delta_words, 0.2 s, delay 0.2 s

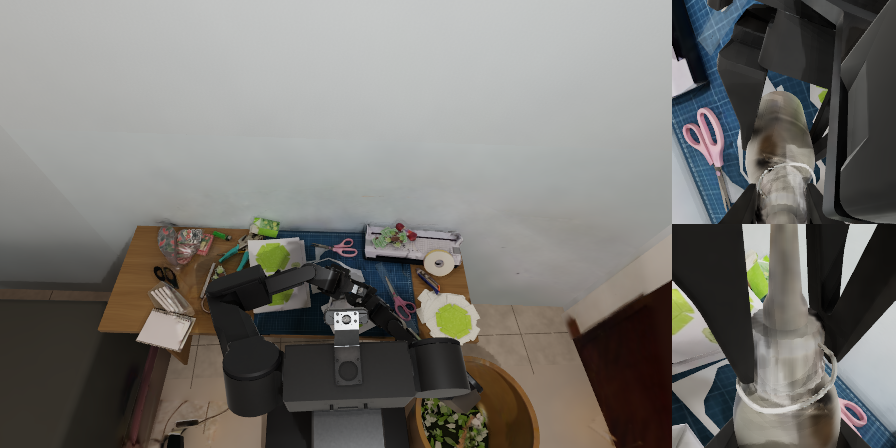R 67 1221 590, -67 13 73, 61 -47 64, 40. L 49 1168 568, 31 88 35, -34 45 -82, 24. Camera 1354, 2 82 57, 100 -2 0

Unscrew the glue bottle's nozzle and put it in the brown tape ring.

R right 0 tipaway 0 close 40 L left 2 down 2 near 3 tipnear 17 ccw 45 tipright 19 close 24
